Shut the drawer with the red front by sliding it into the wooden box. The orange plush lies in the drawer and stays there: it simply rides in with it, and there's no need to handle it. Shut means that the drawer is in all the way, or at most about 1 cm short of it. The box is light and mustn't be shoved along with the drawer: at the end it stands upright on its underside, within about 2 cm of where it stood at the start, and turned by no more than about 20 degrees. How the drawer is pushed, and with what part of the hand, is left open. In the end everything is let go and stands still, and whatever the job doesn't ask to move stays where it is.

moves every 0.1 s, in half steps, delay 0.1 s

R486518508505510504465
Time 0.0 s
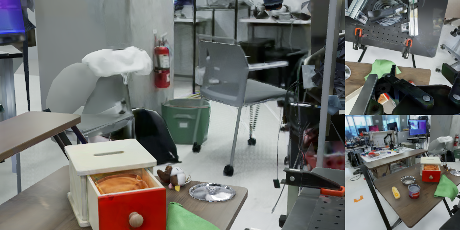C514 R527510414517598487481490402087e629412398

R472536517510518508465
R456556526515530512468
R449570532518536514477
R458560531515532510487
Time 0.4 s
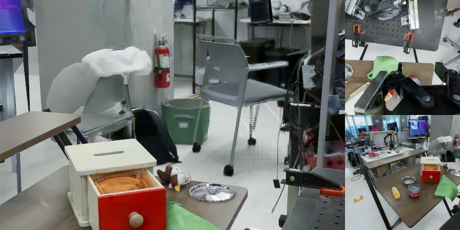C514 R523515416512599489473492404062e627411398

R457562533517532511495
R451564537519536512500
R457552533517530511500
R455558532517532511500
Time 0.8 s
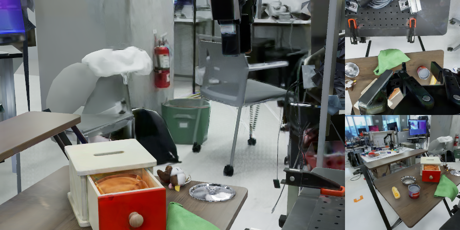C514 R516524420504600495458497409052e622411399

R452562535519536512500
R458554531517532511500
R455560532517532511500
R450564534516534513500
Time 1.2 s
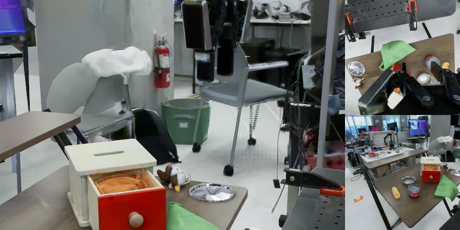C514 R510532423498600503444501417052e614411400

R458554531515530510500
R454560531515532512500
R448564534516536513500
R452554529515530512500
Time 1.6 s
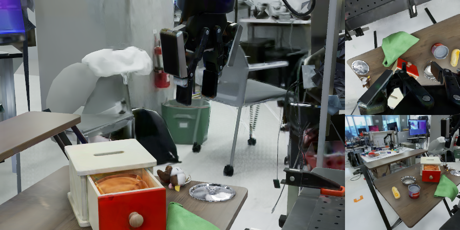C514 R504541428493599512432504427052e606411403

R449560527514532514500
R441562531514536514500
R444552528512532513500
R442556529512532513500
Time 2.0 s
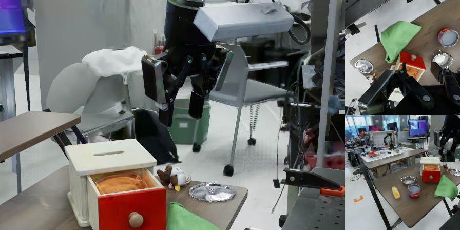C514 R497550432489597523420505440052e595414409

R440556528512530513500
R442554529512530513500
R453542521506522511500
R457536518505518508500
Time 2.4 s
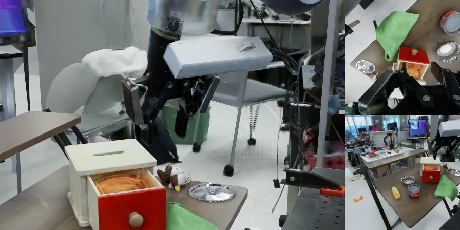C514 R492557435487595530413504451052e586417413

R462528515505516508500
R464524516507516509500
R468522516508514507500
R473520513507512505500
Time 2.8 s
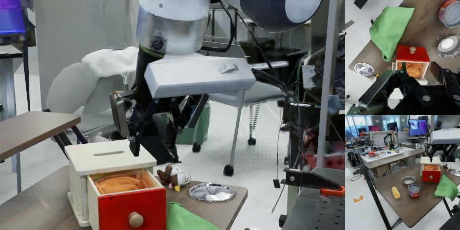C514 R488561437486593533409502458052e580420416

R475518514507512505500
R477516515507510503500
R479514515507510503500
R483512517507510503500
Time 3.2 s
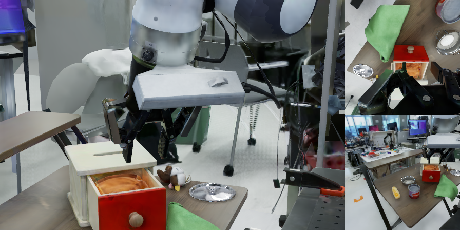C514 R486564438486593534408500462052e577422417

R486508514508508501500
R490504513508506501500
R493500512506504500500
R496498511507504498500
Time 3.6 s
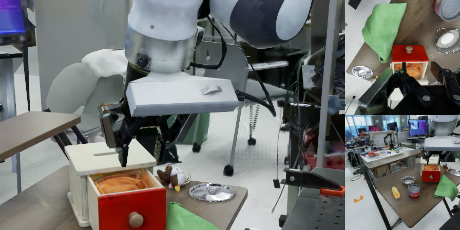C514 R484566438485592535407499464052e575423417

R496498511507502498500
R496498511507502498500
R496498509
R498500506
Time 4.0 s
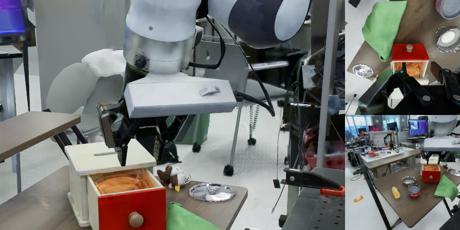C514 R484565439486592537406500465052e574424417

R499500504
hold
hold
hold
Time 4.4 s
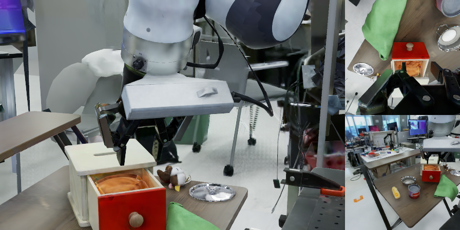C514 R484565440486591538406500465052e574424417

hold
R501530503
R502560505
R502562505
R499578504
R491586501495500502500
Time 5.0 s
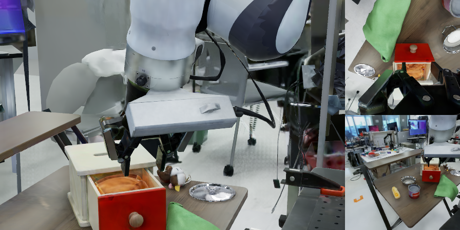C514 R485571441487591541406502466052e570427418

R488572498494500504500
R487580499492500503500
R487586501492500503500
R485570501492500503500
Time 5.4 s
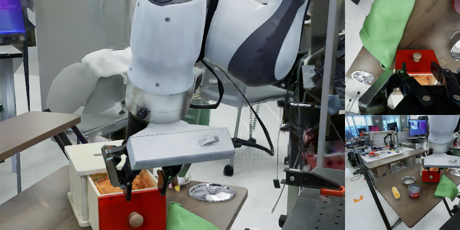C514 R485582443488590541406503466052e563433420

R482570514492500503500
R474570528492500503500
R467552552492498505500
R461536567492498505500
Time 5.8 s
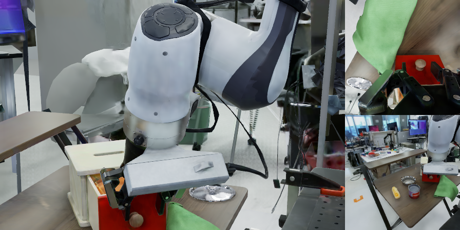C514 R484591447489590541406503467052e557439422

R463520563492498505500
R462510569492496503500
R463506567490496503500
R467506562491496501500
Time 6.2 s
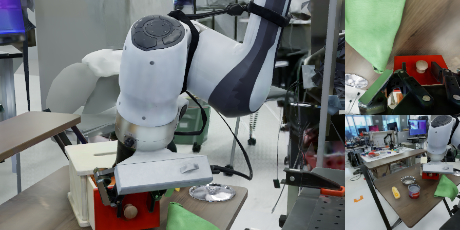C514 R480594458488590542405502468052e554444426

R476508540489496502500
R478508530489496502500
R481508522489496502500
R481508521490496503500
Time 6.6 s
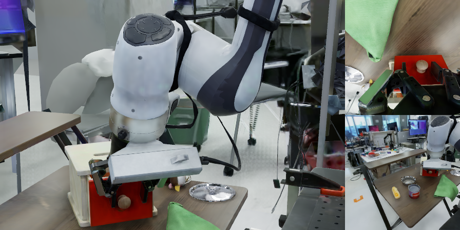C514 R477594467488590542405502468052e554447430

R482506519490496503500
R483506515490496503500
R485506511489496502500
R486506509489498502500
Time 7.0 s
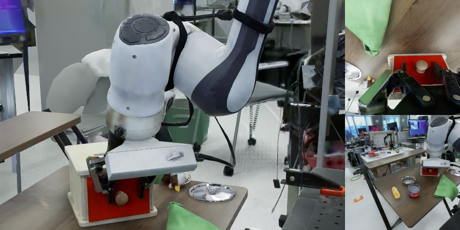C514 R475594471488590543405502468052e554448432

R486506509489498502500
R486506508490498503500
R489506502490496503500
R491506496490496503500
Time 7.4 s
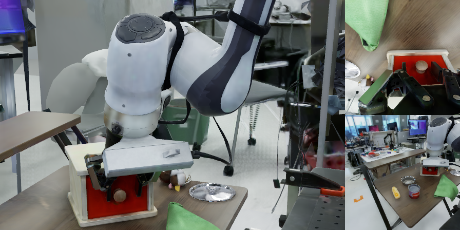C514 R474594474488590542405502468052e554449433

R493504495490496503500
R493504495490498503500
R493502495490498503500
R493502495490498503500
R495502496490498503500
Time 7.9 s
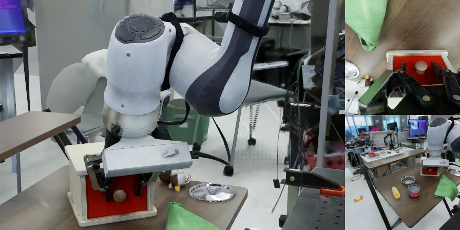C514 R473595474488590541405502468052e554450433

R497502497493498502500
R500502496
R500502496
hold
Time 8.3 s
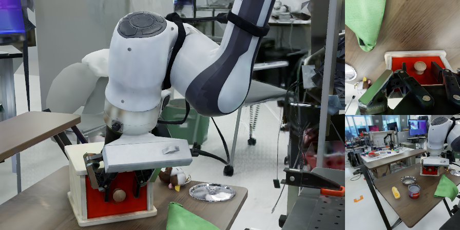C514 R473595474486591538406500467052e554450435

hold
hold
hold
hold
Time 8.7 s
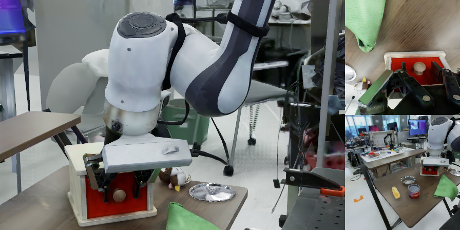C514 R473595474486592538406500466052e554450435

hold
R509486476
R518474453
R528446427501500498536
R539418410502502501536
R547386413503504499532
R554366422504506500524
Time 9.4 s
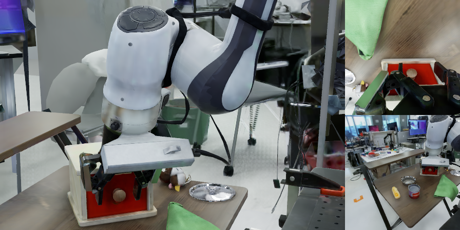C514 R472591464485592536407499464068e556446431

R553390452505506498515
R550424476506504496507
R545458494507504494500
R540482503505504493500
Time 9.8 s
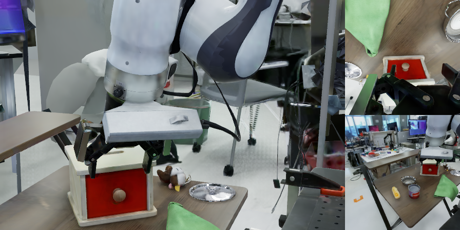C514 R475578456483592536406497465088e562435426

R531490503505504493500
R526490504504502495500
R520488504
R512486502
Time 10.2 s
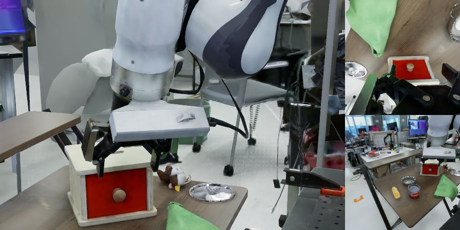C514 R478578456486592537406499466088e564434425

R506488502
R502494501
hold
R498504499
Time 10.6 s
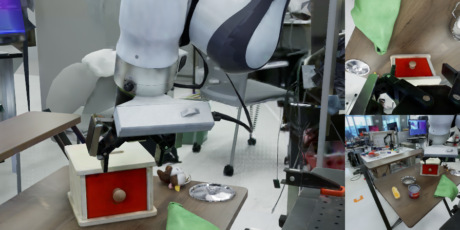C514 R479576456486591538406500466088e565432425

R496504499
R496504499
R496504500
R496504500
R497504501
R497504501
R497504501
R497504501
R497504501
R497504501
R495502502
R495502502
R495500502
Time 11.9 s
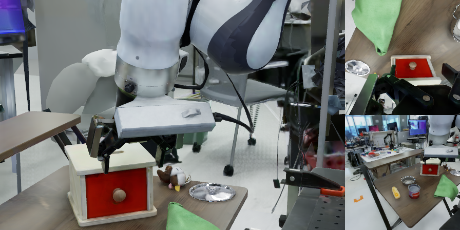C514 R480576456486592538406500466088e565432425

R495500502
hold
hold
hold
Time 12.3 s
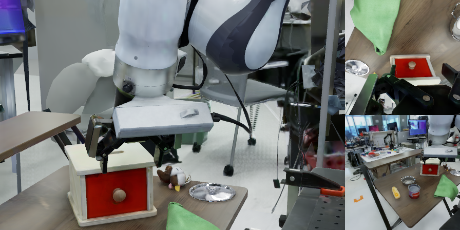C514 R479576456486592538406500466088e565433425

done
